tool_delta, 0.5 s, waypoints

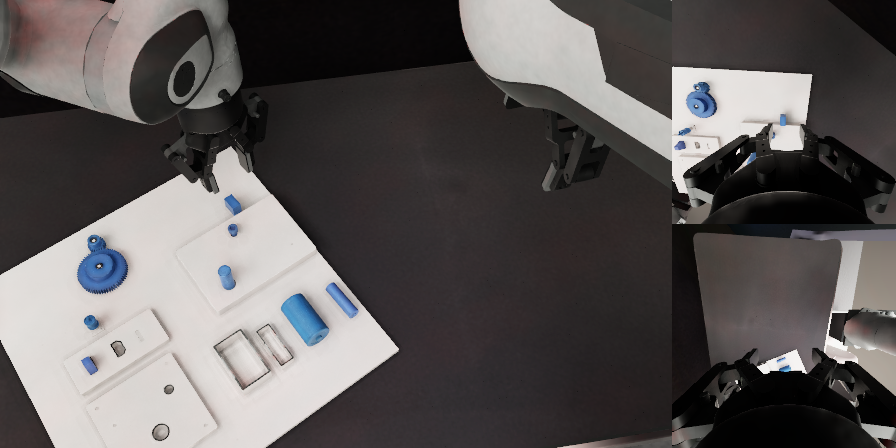R 173 482 381, 1 100 2, 23 2 -97, 85. L -140 707 512, 4 100 -5, 78 0 63, 43. Camera 797, 0 85 52, 100 0 0

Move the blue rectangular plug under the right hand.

L497493529501499501489
